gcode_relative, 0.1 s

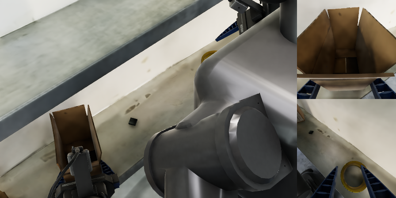R 295 -238 123, 54 49 -69, 67 -74 0, 51. L 276 261 56, 83 -40 -38, -44 -90 -1, 82. Camera -123 416 788, 47 -43 -77, -67 -74 0

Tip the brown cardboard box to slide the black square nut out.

T1 G91 G1 X0.0 Y0.0 Z0.0 A0.0 B0.1 C-0.2 S49.9
T2 G91 G1 X-0.1 Y0.7 Z0.1 A0.0 B0.0 C0.0 S75.3
